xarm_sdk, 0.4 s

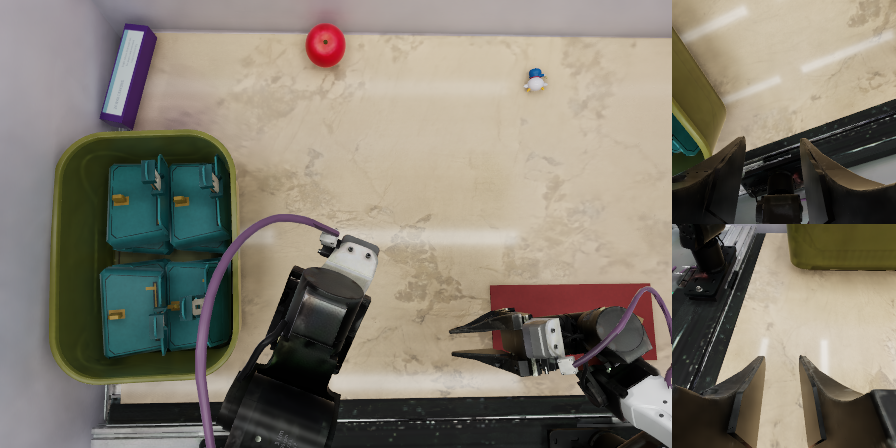R 207 -14 160, -10 99 -8, 99 10 -2, 30. L 250 206 259, 34 -14 -93, -37 -93 1, 40. Camera 307 199 870, 12 -4 -99, -1 -100 4
right.set_servo_cartesian([207.2, -14.3, 160.4, -163.0, -85.5, 78.8])
right.set_gripper_position(301)
left.set_servo_cartesian([250.0, 205.8, 259.0, 179.5, -21.6, -21.7])
left.set_gripper_position(398)

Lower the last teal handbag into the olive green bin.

right.set_servo_cartesian([207.1, -14.1, 160.4, -162.5, -85.4, 78.3])
right.set_gripper_position(294)
left.set_servo_cartesian([240.0, 205.2, 260.2, 179.8, -20.9, -22.4])
left.set_gripper_position(401)
